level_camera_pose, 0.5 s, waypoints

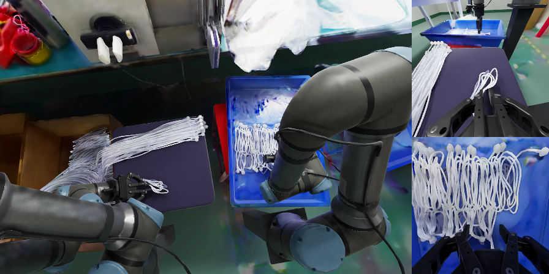R 319 1001 168, 0 100 1, 100 0 0, 74. L -237 943 49, 73 67 14, 19 -1 -98, 17. Camera 752, 0 96 27, 100 0 0
R580750292500600501600500500074 L441736262573567514519499402017

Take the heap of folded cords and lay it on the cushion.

R580752293500600501600500500073 L441738262573567514519499402000
